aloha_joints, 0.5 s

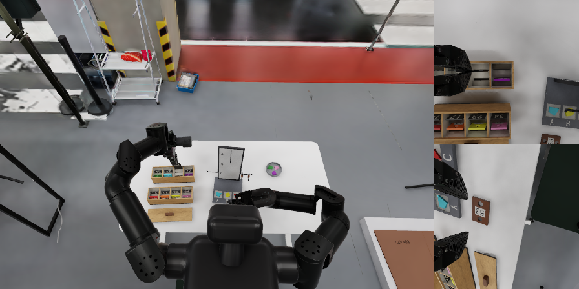R joints -64 -43 97 -114 53 -17 40, 326 31 58, 13 50 -86, -25 85 45, 59. L joints -116 36 -141 -77 50 21 -53, 546 290 159, 1 -10 -99, -100 -7 0, 2. Camera -123 37 1324, 57 2 -82, 4 -100 0
[-2.022, 0.624, -2.463, -1.336, 0.864, 0.375, -0.930, 0.02, -1.124, -0.743, 1.689, -1.982, 0.927, -0.295, 0.706, 0.63]

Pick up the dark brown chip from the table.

[-2.022, 0.624, -2.463, -1.336, 0.865, 0.375, -0.930, 0.00, -1.118, -0.744, 1.665, -1.902, 0.712, -0.297, 0.714, 0.63]
